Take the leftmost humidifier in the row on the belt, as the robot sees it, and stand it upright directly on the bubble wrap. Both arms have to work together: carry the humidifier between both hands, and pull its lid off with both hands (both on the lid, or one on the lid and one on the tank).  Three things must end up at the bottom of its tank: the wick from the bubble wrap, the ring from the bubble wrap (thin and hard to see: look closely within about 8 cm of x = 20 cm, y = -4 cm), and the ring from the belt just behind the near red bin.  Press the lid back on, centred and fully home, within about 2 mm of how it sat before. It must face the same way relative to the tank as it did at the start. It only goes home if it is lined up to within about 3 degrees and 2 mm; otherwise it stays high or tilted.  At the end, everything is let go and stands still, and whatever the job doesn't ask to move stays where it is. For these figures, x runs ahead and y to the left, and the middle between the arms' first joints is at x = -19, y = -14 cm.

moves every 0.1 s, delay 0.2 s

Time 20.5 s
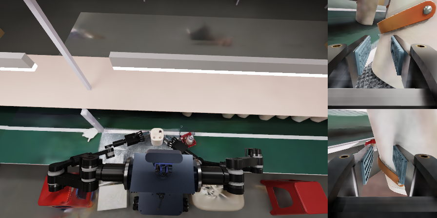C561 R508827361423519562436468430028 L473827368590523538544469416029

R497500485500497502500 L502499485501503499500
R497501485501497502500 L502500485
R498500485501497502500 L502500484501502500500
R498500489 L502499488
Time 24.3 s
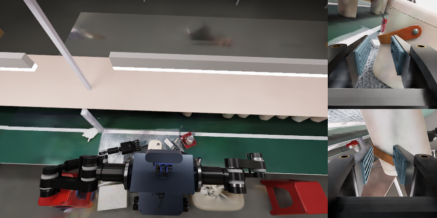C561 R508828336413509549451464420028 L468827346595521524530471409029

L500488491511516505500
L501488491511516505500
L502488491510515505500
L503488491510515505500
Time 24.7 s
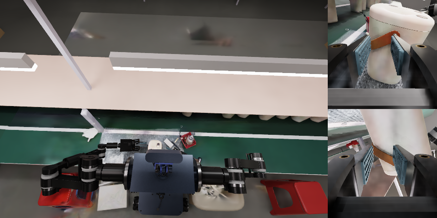C561 R508828336413509549451464420028 L468822342597525505508487401029

L503488490511516505500
L502493495507509503500
L501498500502502501500
hold
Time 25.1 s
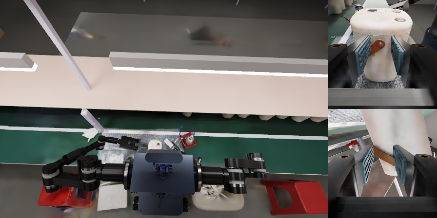C561 R508828336413509549451464420028 L468817338594532490490500401029

hold
hold
R500504504501500496500
R500508508502499491500
R499511509502498489500
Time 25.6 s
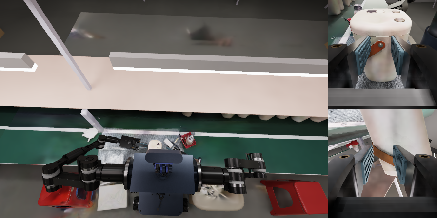C561 R508829336413511549450466420028 L468817338594532490490500401029

R499512508501497490500
R499508505500498493500
R499509505501497493500
R499512505500496492500
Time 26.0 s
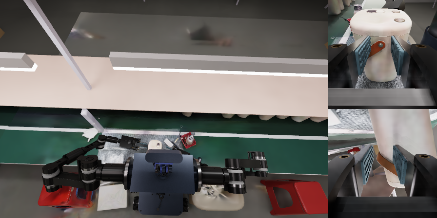C561 R508833339414522546449475418028 L468817338594532490490500401029

R499509504500496493500
R498509503500495493500
R499513504500494491500
R499509504500496493500
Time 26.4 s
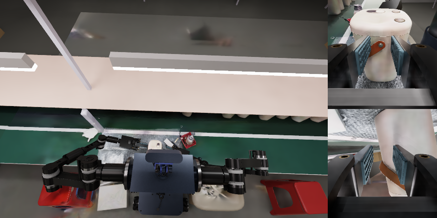C561 R508838340414532541452480415028 L468817338594532490490500401029

R499508503499495493500
R499511503498492490500
R499510504498491489500
R498507504498491490500
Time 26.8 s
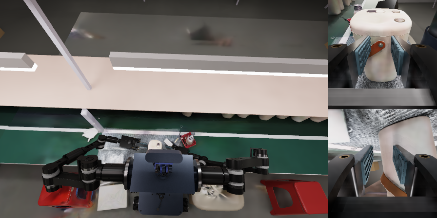C561 R508844342416544532458485411028 L468817338594532490490500401029

R499504504498491490500
R499502504497491490500
R499498503497491490500
R499495503497491490500
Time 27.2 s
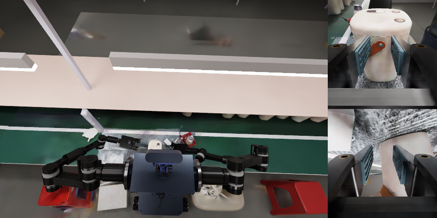C561 R507846343421558519468486406028 L468817338594532490490500401029

R499491502497491489500
R499488502497491489500
R499484501498492489500
R499481501499493489500
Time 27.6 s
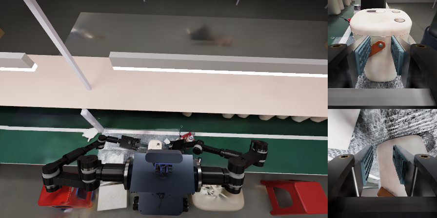C561 R507843343429571505478485404028 L468817338594532490490500401029

R499478499500493489500
R498476498500493488500
R498474496501494487500
R498472495503495487500
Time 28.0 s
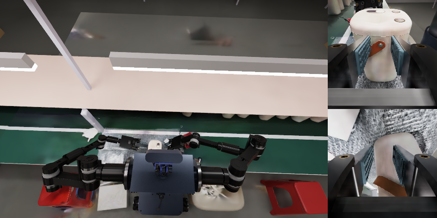C561 R507835342442582497485486402028 L468817338594532490490500401029

R497470492505495488500
R496470489505496488500
R495470486507497488500
R494470483509497488500
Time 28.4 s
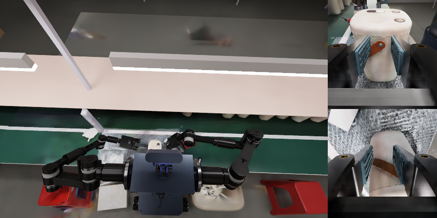C561 R507823339459591498488492401028 L468817338594532490490500401029

R496482489505497493500
R498494497502498498500
hold
hold
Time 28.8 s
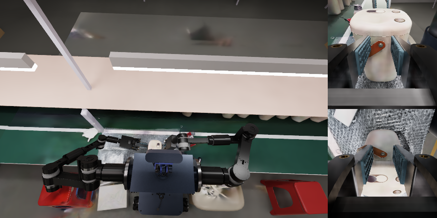C561 R505815335469595503490500400028 L468817338594532490490500401029

hold
hold
R498499500 L503500500
R496497499 L505501500
R497498499 L504501500
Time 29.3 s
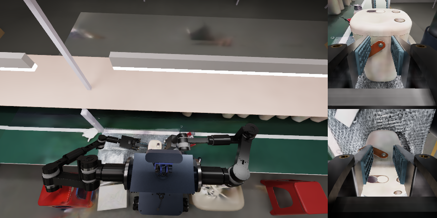C561 R505815335469595503490500400028 L468818339594532491490500400029

R497499500 L503500500
R497500500 L503500500
R497500500 L503500500
R497500500 L503500499
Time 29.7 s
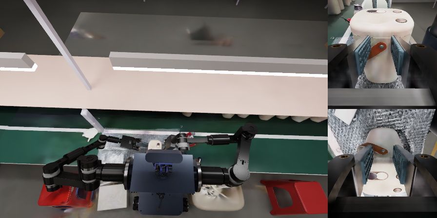C561 R503815335469595504490501400028 L470818339594532491490500400029

R497500500 L502500499
L502499500
R498499500
R498499500 L501499500
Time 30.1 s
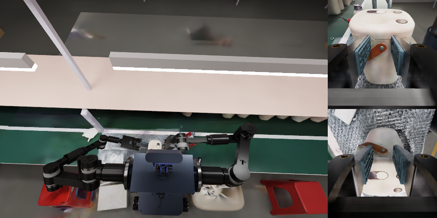C561 R503815335470595504490501401028 L471818339594532491490500400029

R499499500 L501499499
R499498500 L501498499
R498498500 L501498500
R498498500 L501498500
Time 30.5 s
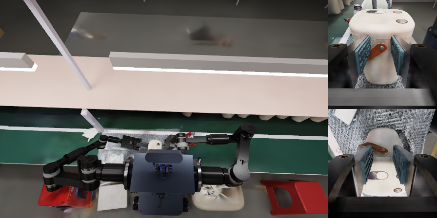C561 R503815335470595503490500400028 L471818338594532491490500400029

R499498500 L501498499
R499498500 L501498499
R498498500 L500498500
R498498500 L501497500
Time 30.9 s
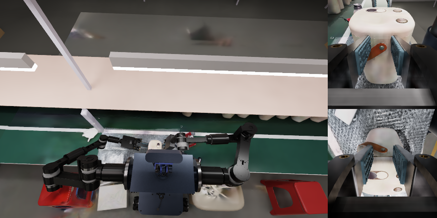C561 R503814335470595503490500400028 L471818338594533491490500400029

R499497500 L501497499
R499497500 L501497499
R498497500 L500496500
R498496500 L501496500
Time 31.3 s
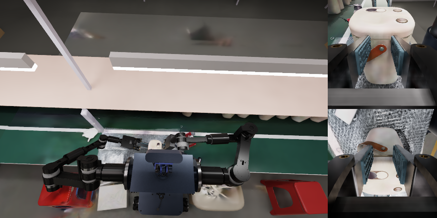C561 R503813335470595503490500400028 L471817338594533491490500400029

R499494500 L501494499
R499493500 L501492499
R498496500 L500495500
R498498500
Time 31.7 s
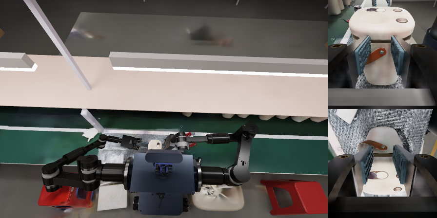C561 R503811335470595503490500400028 L471815338594533491490500400029

hold
hold
hold
hold
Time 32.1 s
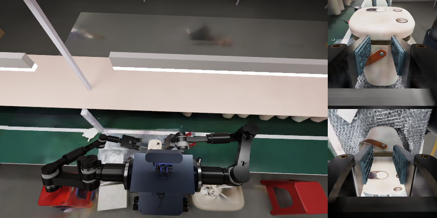C561 R503811335470595503490500400028 L471815338594533491490500400029

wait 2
R495500505500499501500 L497498503500499500500
R491499509500498501500 L493498506500498500500
R490499510499498500500 L492498507500497500500
R489499510500497500500 L492498507
R492499507 L494498506499498499500
R492499507500498501500 L494498506
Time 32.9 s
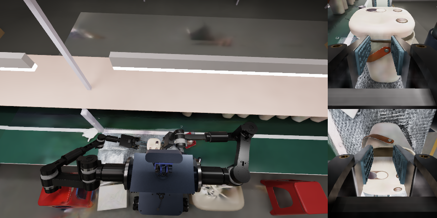C561 R500811339470595502494500400028 L467814342594533494494500400029

R490499509 L492498507500498500500
R489499511500498500500 L492498507500497500500
R489499511500497500500 L492498507
R492499507 L494498505500498500500
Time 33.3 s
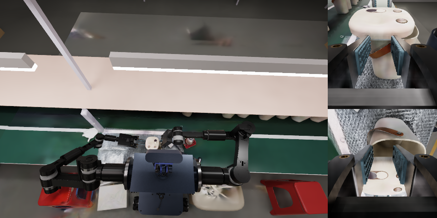C561 R497810343470595502497501400028 L464814345594533497497500400029

R492498507500498500500 L494498505
R490498509 L492498507500498500500
R489499510500498501500 L492499507500497500500
R489499510500497501500 L492499507500497499500
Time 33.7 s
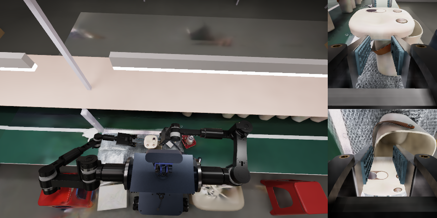C561 R493810347470596500500500400028 L461813347594533500500500400029

R492499507 L494498505
R492499507500498500500 L494498505500498500500
R490499509 L493499507
R489499509499498500500 L492499508500498501500
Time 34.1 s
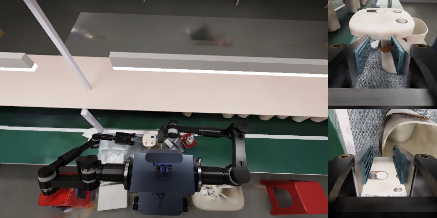C561 R490810351470595499504501400028 L458813350594533503504500400029

R489499510500497501500 L492498507500497501500
R491499507 L494498505
R492499507500499500500 L494499505500498502500
R490499509499498500500 L492499506499498505500
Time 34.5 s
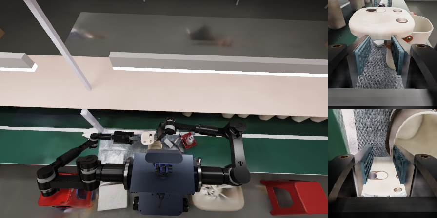C561 R487810355470595499507501400028 L454813353594534506507500400029

R489499509499498500500 L491498507499498506500
R489499509500498500500 L491498508500498506500
R491500507 L494498506500498505500
R491501507500498501500 L494499505500498505500
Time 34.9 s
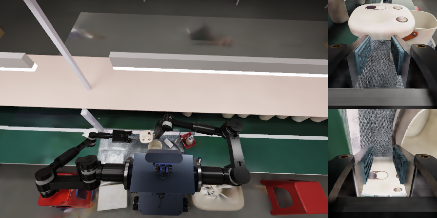C561 R483809360471596497511500401028 L451813357590542509510499401029

R490501509500498501500 L492500506500498506500
R489501509500498500500 L491501507499498506500
R489502509500498500500 L492501507499498506500
R491501507 L494500505500499505500
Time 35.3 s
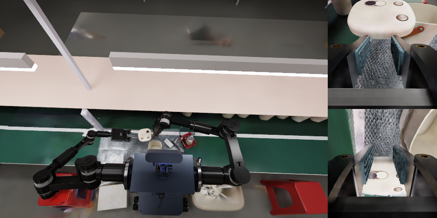C561 R480809364470595497514501401028 L447813359586550512514499401029

R493505505499499500500 L495503505500499505500
R493509506500498500500 L495507504499499506500
R492510505 L495509504499499507500
R492510505500498501500 L495509505500499507500
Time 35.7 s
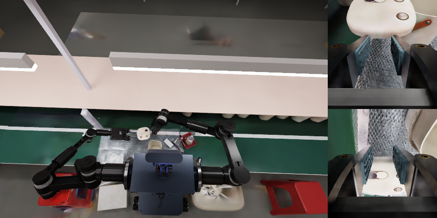C561 R477812367471596496516501401028 L445815362581557513517499401029

R495512503 L497510503500500507500
R497514500 L500512501499500507500
R498514500 L501513500499501507500
R498514499 L501512500499501507500
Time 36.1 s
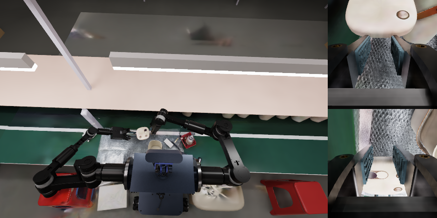C561 R476817369470595495518501402028 L443820363574566514518500402029

R499514500 L501512500499501507500
R499514500 L501513499499501507500
R498514499 L501513499499500507500
R498515499 L501512500499500507500
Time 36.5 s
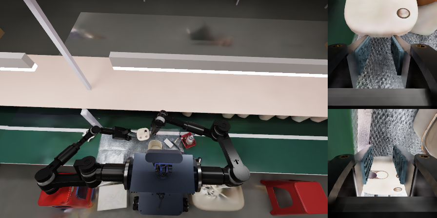C561 R476823369470595495518501402028 L443825363567573512518500402029

R498514500 L502512500499501507500
R499514500 L502513500499501507500
R499514499 L501513500499501506500
R498514499 L501512500499501506500
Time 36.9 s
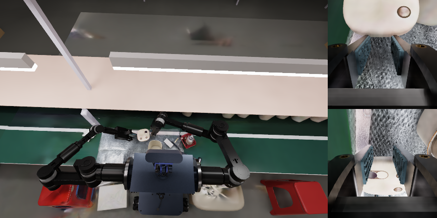C561 R476829370470595495518501402028 L442831363558580511519500402029

R498514499 L501512500499501507500
R498514500 L502513499499501507500
R498515500 L502513499499501507500
R498514500 L502513500499501507500
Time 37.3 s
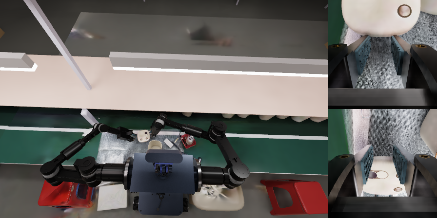C561 R475835370470595495518501402028 L442837363550586509519499402029

R499508499 L502507500499501504500
R499508499 L502507500499501504500
R498512499 L501510500499500506500
R498514500 L502512500499501507500
